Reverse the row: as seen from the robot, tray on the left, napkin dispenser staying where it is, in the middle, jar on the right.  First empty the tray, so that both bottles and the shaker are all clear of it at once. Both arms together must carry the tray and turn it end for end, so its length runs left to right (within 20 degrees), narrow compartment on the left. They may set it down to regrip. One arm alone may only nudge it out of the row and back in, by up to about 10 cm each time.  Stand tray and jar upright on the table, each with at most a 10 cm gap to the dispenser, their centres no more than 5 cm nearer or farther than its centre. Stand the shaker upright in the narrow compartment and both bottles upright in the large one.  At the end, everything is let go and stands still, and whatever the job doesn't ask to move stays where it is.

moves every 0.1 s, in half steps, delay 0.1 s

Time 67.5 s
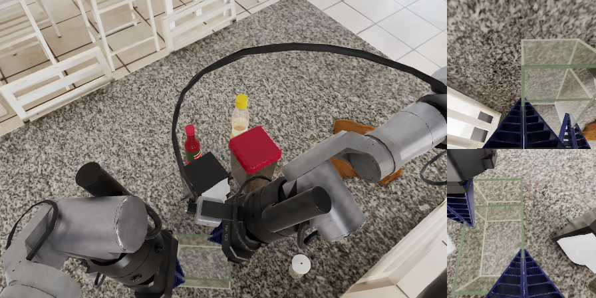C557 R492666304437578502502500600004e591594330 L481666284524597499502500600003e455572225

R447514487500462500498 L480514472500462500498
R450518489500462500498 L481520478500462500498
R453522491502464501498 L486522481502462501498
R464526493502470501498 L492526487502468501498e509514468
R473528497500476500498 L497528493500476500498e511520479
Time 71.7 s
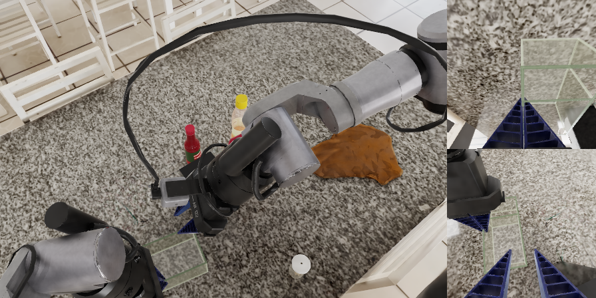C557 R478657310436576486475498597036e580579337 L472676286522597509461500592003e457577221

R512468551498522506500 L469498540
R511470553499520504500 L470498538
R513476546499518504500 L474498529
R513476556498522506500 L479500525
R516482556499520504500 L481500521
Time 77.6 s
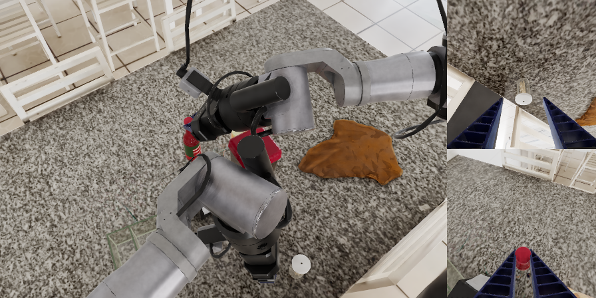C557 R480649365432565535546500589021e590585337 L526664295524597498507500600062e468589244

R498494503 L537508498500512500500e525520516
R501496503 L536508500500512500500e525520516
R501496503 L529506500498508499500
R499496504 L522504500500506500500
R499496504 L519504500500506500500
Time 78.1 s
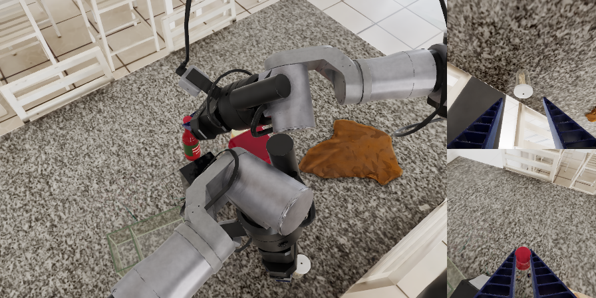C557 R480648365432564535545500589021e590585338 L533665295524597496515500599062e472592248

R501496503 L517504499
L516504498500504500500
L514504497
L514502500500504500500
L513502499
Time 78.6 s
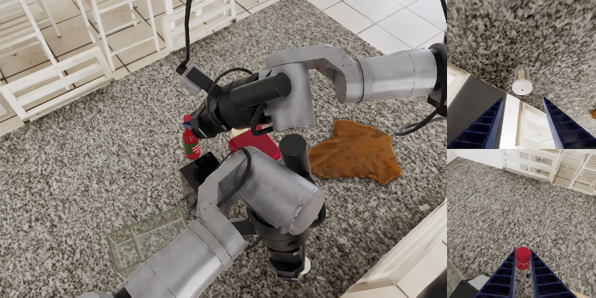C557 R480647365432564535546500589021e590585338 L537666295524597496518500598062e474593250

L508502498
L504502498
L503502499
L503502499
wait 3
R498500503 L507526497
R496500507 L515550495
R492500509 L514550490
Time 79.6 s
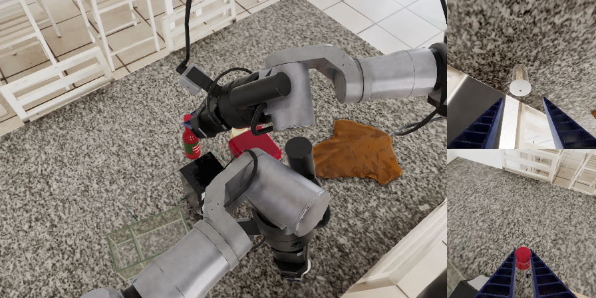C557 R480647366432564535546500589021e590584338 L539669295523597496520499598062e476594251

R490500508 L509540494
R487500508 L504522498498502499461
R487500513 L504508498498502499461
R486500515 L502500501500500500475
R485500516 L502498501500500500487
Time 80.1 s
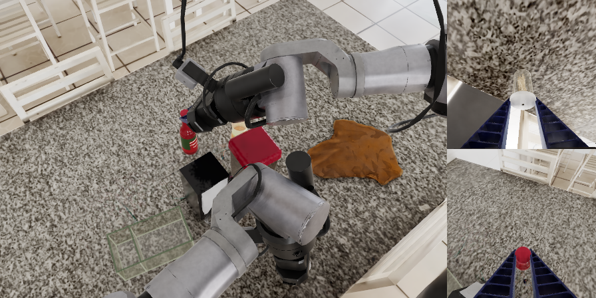C557 R478647369432564535546500589021e588583338 L541676294524597495521500598037e479597250

R484500518 L500486500500500500487
R482500520 L500476500500500500487
R490502512 L499482502
R494502506 L499484502
R493504503 L499480502
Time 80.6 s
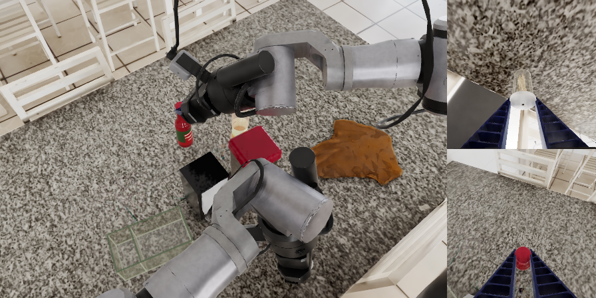C557 R475647374432564536546500589021e583581337 L542673294524597494521501598037e478596251

R492502502 L498480503
R494500501 L498484503e501502496
R494500501 L499486502e501504496
R493502500 L503486499
R493502500 L503486499
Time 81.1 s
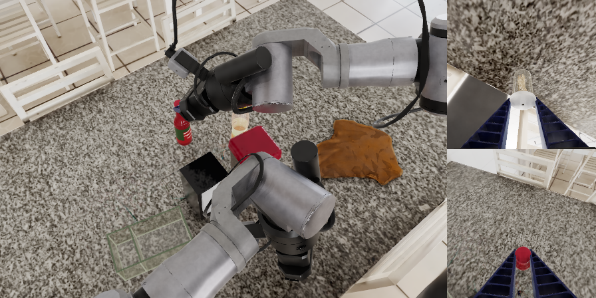C557 R474647376432564536546500589021e582580337 L541669294523597495521501598037e478596251

R494502501 L499486502
R496500499 L498492503
R496502495 L499496502
R497502493
R498502496
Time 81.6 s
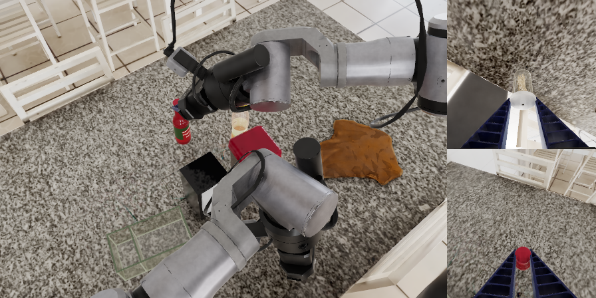C557 R474647377432564535546500589021e581580337 L542667294524597495521500598037e478596251

R498502496
R498500496
hold
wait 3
R488494475500494500490 L489496491500498500490
R477486451500488500490 L480492480500494500490
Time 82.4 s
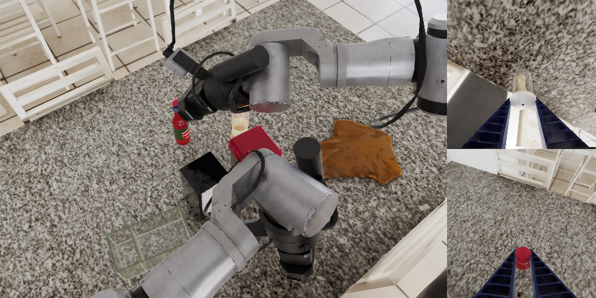C557 R473647375432564535545500589021e581580336 L541667294524597495520500598037e477595250

R472480434500484500490 L475490472500494500490
R476478434500484500490 L474488471500494500490
R477476433500484500490 L471486471500492500490
R487484458500490500490 L483490479
R491484456500492500490 L480490482501496498490
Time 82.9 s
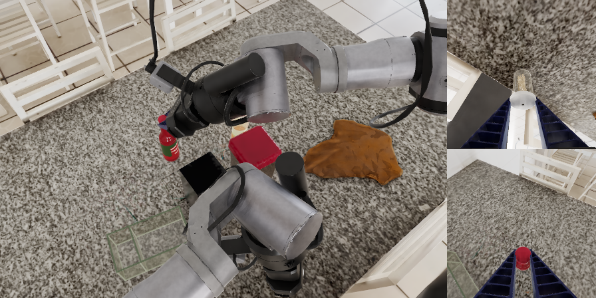C557 R467642360428564526534500594021e580579336 L534664287523597496514500599037e471593242

R492482442500490500490 L469488478501494498490
R488476430500486500490 L461486475500492500490
R494484458500490500490 L478490483
R497484457502490501490 L477490487500494500490e491494470
R500482445502488501490 L468486484500492500490e486490460
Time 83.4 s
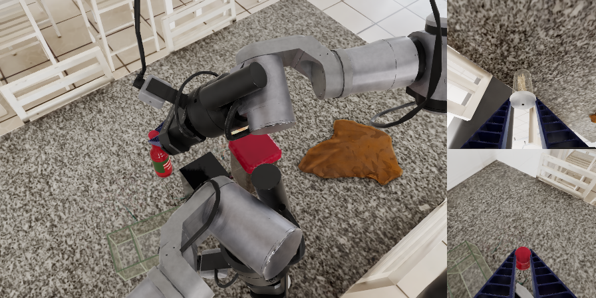C557 R465637347426564519525500597021e580578337 L527661282524597498509500600037e465590234

R498478430500486500490 L458484480498492499490
R498486458500492500490 L474490485
R501488458500490500490 L472492491501494498490
R507488442500486500490 L466488490501492498490
R508484429500482500490 L456486488502490501490
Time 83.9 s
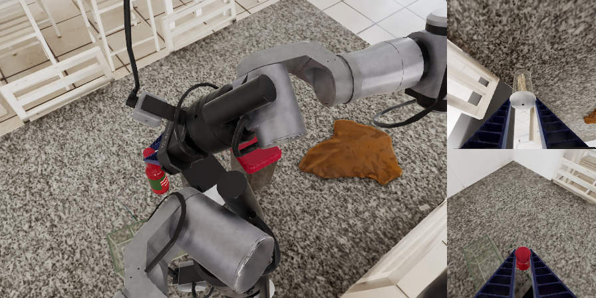C557 R464634334424564513516499599021e580578337 L519658279525597499504500600037e462586227

R507490457500490500490 L474490492
R514496457500488500490 L467490493500494500490
R523502446500482500490 L452486493498490499490
R523504446498482499490 L451488494500490500490
R518524469500488500490 L446488498500490500490
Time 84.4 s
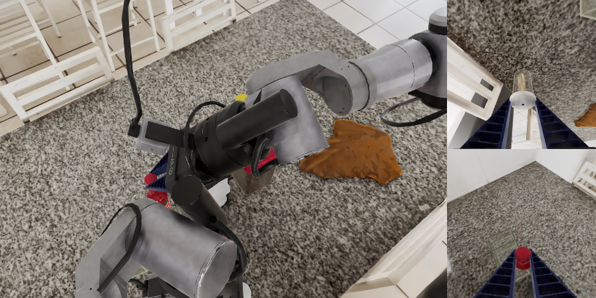C557 R468632317423564500500500600021e582579338 L508655276524597501496500600037e458578219

R515542484500492500490e517530489 L436486499500488500490
R513538494 L451490502502490501490
R503540499 L455492504500490500490e499490483
R497552501 L441490507498488499490e498488484
R504548501 L448494507499490502490
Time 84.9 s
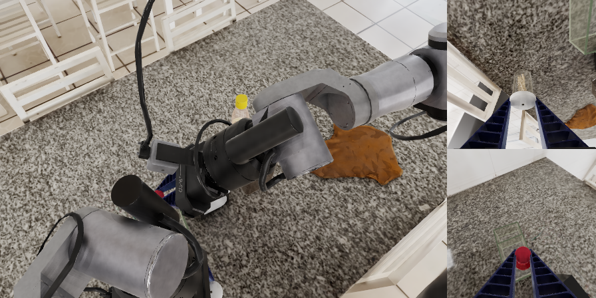C557 R470640314423564496495500600021e584583336 L495651277525597503487500599037e456572213

R503548502 L451494509500492500490
R500558500 L442492512500490500490
R504550501 L449496512501490503490
R502530501 L453498517500490500490
R499522502 L443498522501488498490
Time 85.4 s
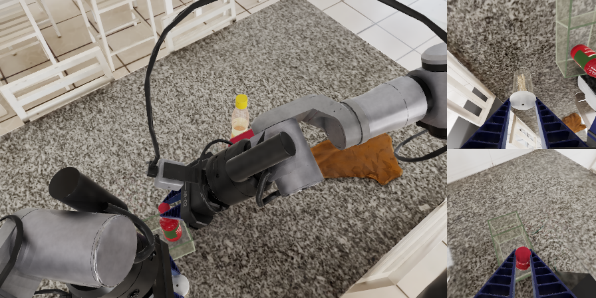C557 R470652314424564496495500600021e584588332 L483650279523597504480500598037e455569212

R502520501 L454498520502490501490
R502510501 L457500522500492500490
L446502532500490500490
R500504500 L456502524500490500490
R500502500500500500516 L461506527500492500490
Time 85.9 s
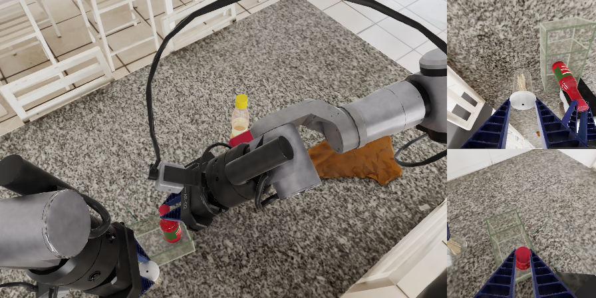C557 R470655314423564496495500600021e584589331 L470649285523597507472500596037e454569215

R501500498500500500516 L452510538500492500490
R501500498500500500511 L463508528500492500490
R504490501 L468510527498492499490
R508482503 L469514532498494499490
R506480506 L468512534500494500490
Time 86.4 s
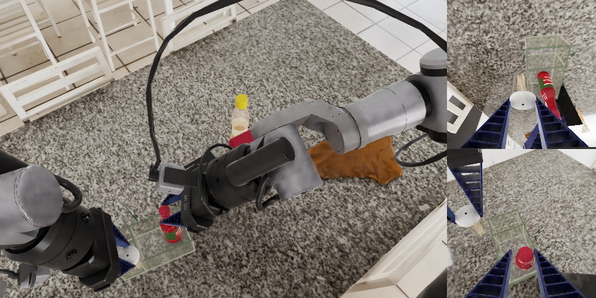C557 R470654313423564496495500600036e585589332 L459651293522597508465500594037e455572224

R507476504 L475512527500494500490
R507474504 L481512521
R506474506 L487512516498496499490
R507480504 L490510512
R506484506 L492508512
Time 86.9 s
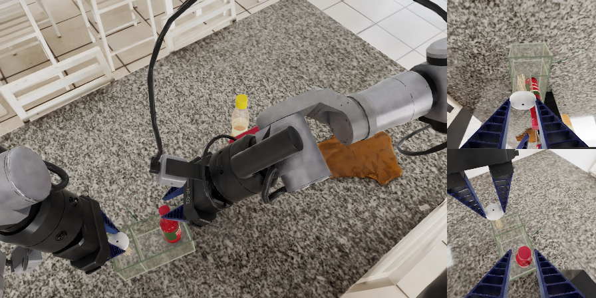C557 R472648314423564496495500600036e586587334 L454653299522597509462500592037e456574231

R504486505 L493506510
R504486505 L495506508
R504488505 L496508507500498500490
R504488505 L496508507
R504490505 L496506507
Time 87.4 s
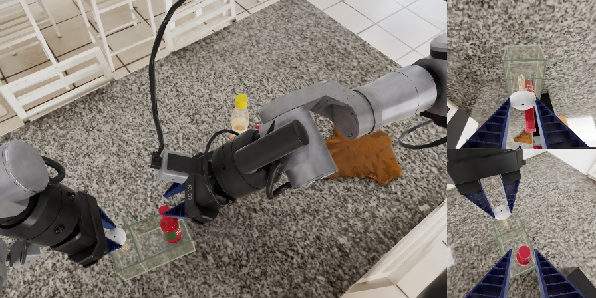C557 R473645313423564496494500600036e587586335 L452654301522597509461500592037e456574234

R502496504 L498504503
R501500506
R501500506
R501500506
R501500506
R501500506
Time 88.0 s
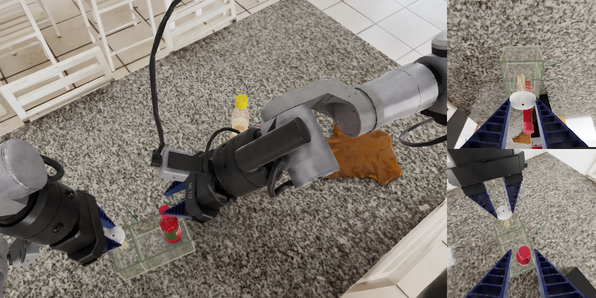C557 R473644314423564496495500600036e587585336 L451655302522597510460500592037e457574235

hold
hold
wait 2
R512500515500502500515 L500518500
R524498530500504500515 L500536500
R535496545500506500508 L501548498
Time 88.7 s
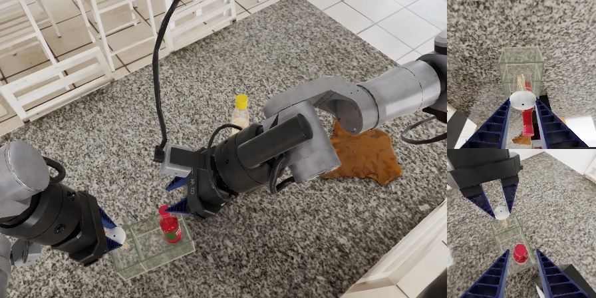C557 R475643317423564497496499600046e589585337 L451657302522597510461500592037e457575236

R542494549 L499548497
R534496539500504500500 L499538497
R534494539500504500500 L499532497
R540492541499504502500 L500534500
R538494544e544498510 L498530499
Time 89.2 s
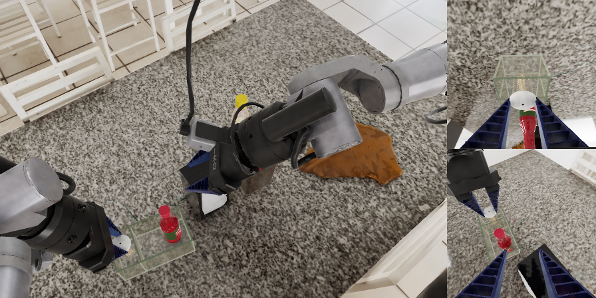C557 R483642327424564500500500600050e598583342 L451667302522597510461500592037e460579239

R538494537500504500500 L499522497
R541492546498506499500 L498516499
R538494541 L500512500
R536492540501504503500 L500514500
R541492546501504503500 L499516502
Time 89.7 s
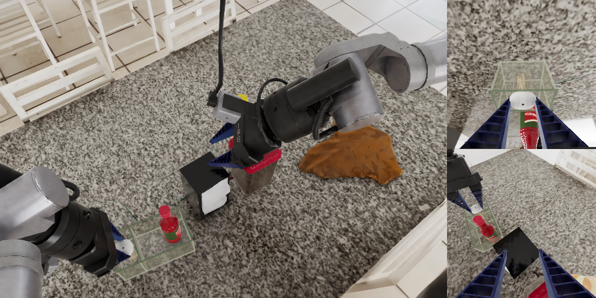C557 R494640340424564504505500600050e610579345 L451673302522597509461500592037e462582241

R539496542500504500500 L500512500
R535494542500504500500 L499506502
R540494545500504500500
R538496544500506500500 L500502500
R536496543 L501500498500500500514
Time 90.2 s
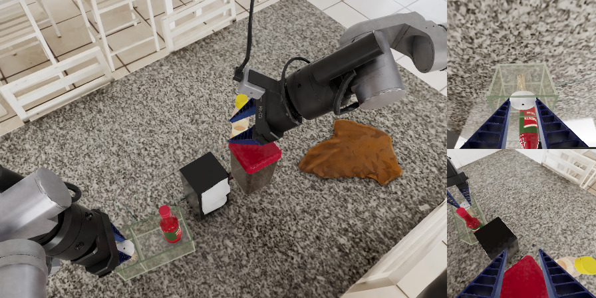C557 R505639353424564508509499600050e620573347 L451675302522597510461500592037e463583242

R539496547500504500500 L501500498500500500508
R535500549501506498500e528492497 L498498499
R531502544500506500500e524496496 L497488501
R532502547499508502500 L497480501
R530502546500506500500 L499480502
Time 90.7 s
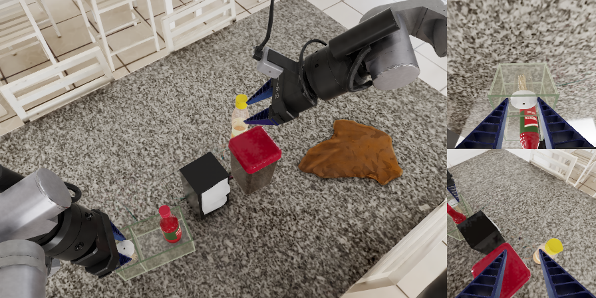C557 R512638363424564510513500599050e627570348 L451675302522597509460500592045e462583242

R519506526 L502486501
R511506524501504498500 L500478500
R506508520 L500472500
R505510518500504500500 L499472502
R503508514 L502478501
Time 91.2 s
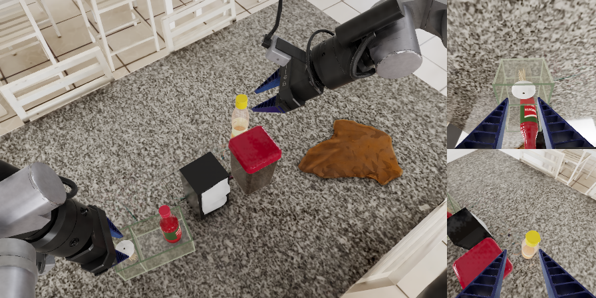C557 R517639372425564514518499598050e629567348 L451669302522597509461500592045e461580240

R502508508500502500500 L500482500
R500506507 L499484502
R499506504498502499500 L499486502
R498506506 L499484502
R499506504 L501484503
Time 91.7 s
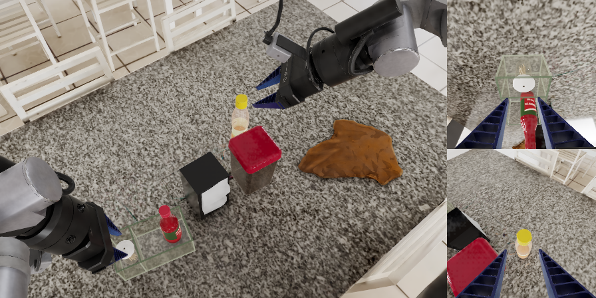C557 R518640376425565516520499598050e629567348 L451666302522597509461500592045e459579238

R499506504499502502500 L501486503
R498504499 L499492502
R499504494 L499494502
R496502495 L499496502
R497502493 L499496502
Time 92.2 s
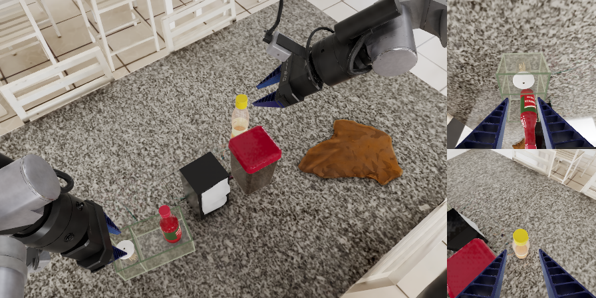C557 R518640377425564517522500598050e629568348 L451664302522597509461500592045e459578238

R499502494 L499496502
R499500497
hold
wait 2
R476518504 L498496492500500500540
R454536508 L497494486500500500540
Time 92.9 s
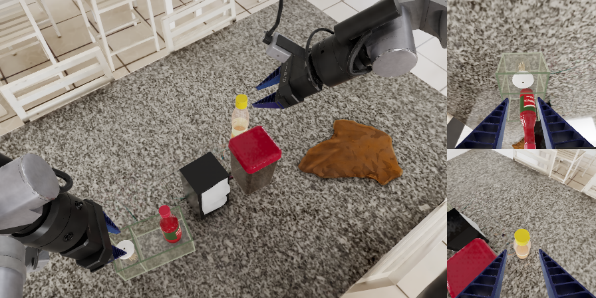C557 R517641377425564516521500598050e628568348 L451664302522597510461500592051e459578237

R457538508 L496492473500498500540
R471530512 L495488468500500500526
R485518509501500498464 L490486460500500500514
R495508504501500498464 L492484457
R499500504500500500477 L491484451
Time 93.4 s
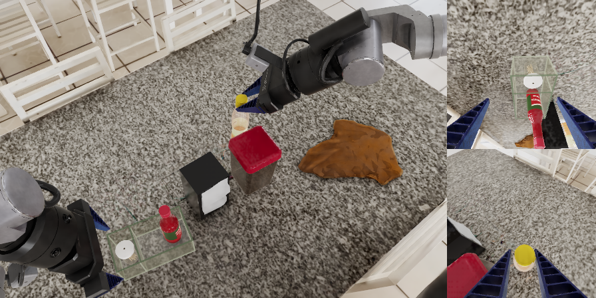C557 R509648378425564516521500598032e618573348 L449660295522597510460500592102e457576229

R500500500500500500488 L493482452
R502490501500500500488 L492484457
R500482500500500500488 L494488462
R499478504 L495490471
R499476504 L495492478
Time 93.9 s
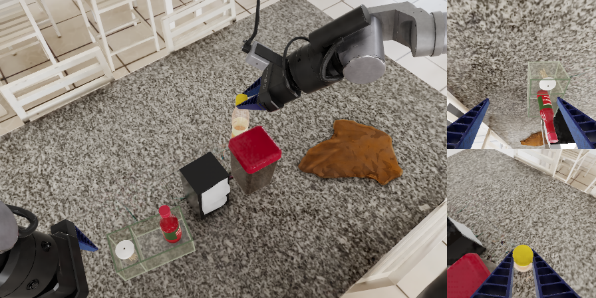C557 R509647378425565516521500598027e619573348 L447656284522597510460500592103e455572219

R499476504 L497494483
R499478504 L498496484
R501482503 L499498487
R502484504 L498498489
R499484504 L498496489
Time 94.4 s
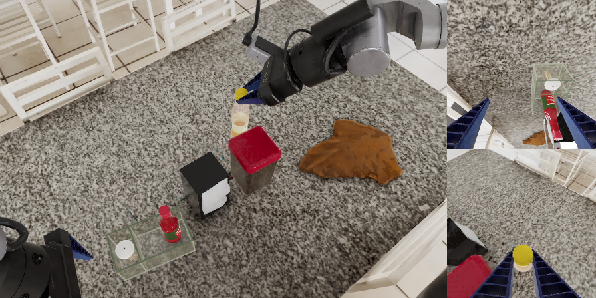C557 R509642378425564516521500598027e620570349 L447654280522597510460500592103e454569215

R499484504 L498496489
R499484504 L498498492
R501490503 L501500496
R501494503
R502498504
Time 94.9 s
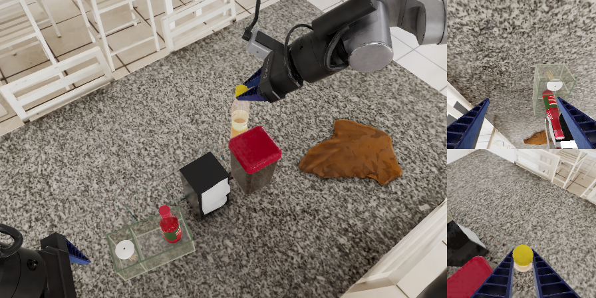C557 R509639378425564516521500598027e620569349 L446653278522597510460500592103e454568213

R502498504
R502498504
R502498504
R501498503
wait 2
R476492494500496500490
R450484484500492500490
R435476472500488500490
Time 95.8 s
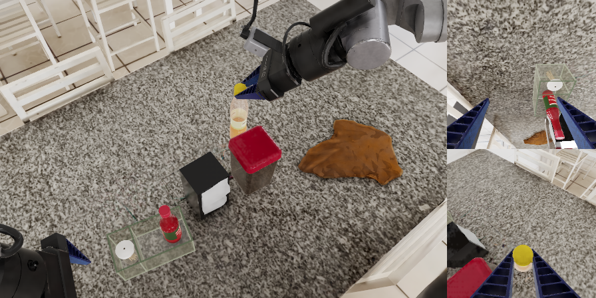C557 R506638377425564515519500598027e618569349 L446653278522597510460500592103e454568213

R437478468500490500490
R437478468500490500490
R459486475500492500490
R461484475502494501490
R454482465500492500490
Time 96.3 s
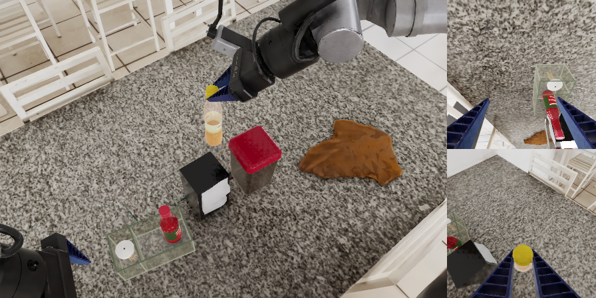C557 R493633371424564509511500599027e607568350 L446653278522597510460500592103e454568213

R440474453500490500490
R461482472e467506493
R463484469500494500490e469508492
R455482459500492500490
R446474448500490500490
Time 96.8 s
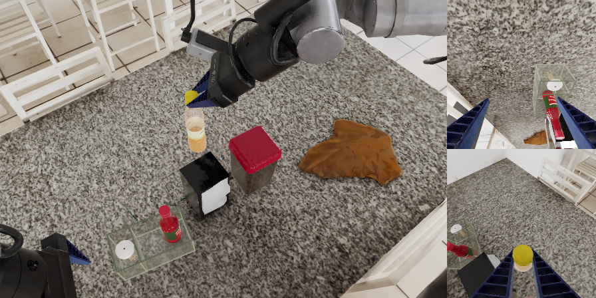C557 R483629363424565505506500600027e599568349 L446653278522597510460500592103e454568213

R464482467500494500490
R468484465500494500490
R462482456500494500490
R450476441499490502490
R469486463500494500490
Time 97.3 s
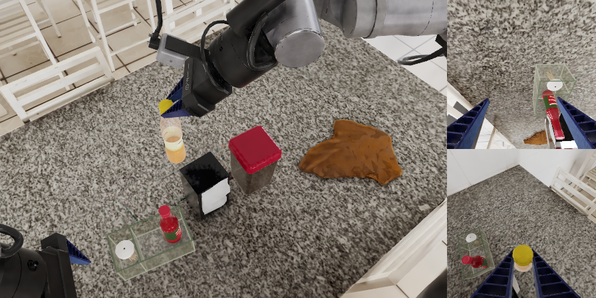C557 R471622351423564499499500600027e589566346 L446653278522597510460500592103e454568213

R473488461500494500490
R466486449501492498490
R457482434500490500490
R474488459500494500490e472508484
R480494458500492500490e477510485
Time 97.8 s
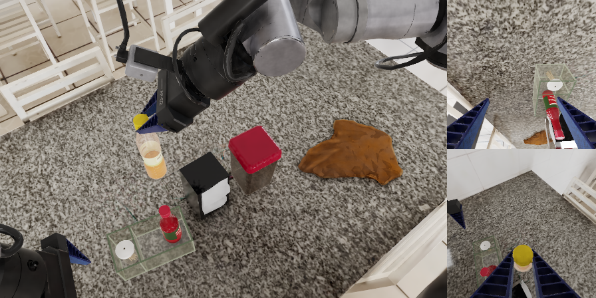C557 R462618339423564494492500600027e580565343 L446653278522597510460500592103e454568213

R474492445500490500490
R468488429500488500490
R478492453500494500490
R488502452500492500490
R492506435501488498490
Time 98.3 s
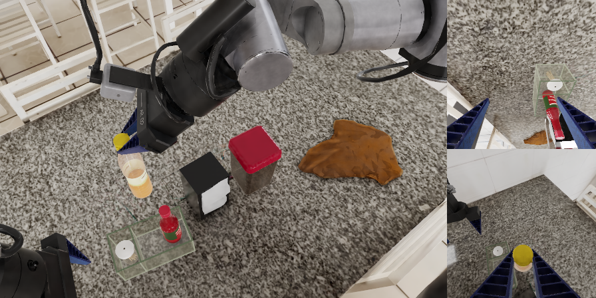C557 R457616327424564489486500599027e574565339 L446653278522597510460500592103e454568213

R490508417500484500490
R494504446500490500490
R508518455500490500490
R521530447500488500490
R528538435500486500490
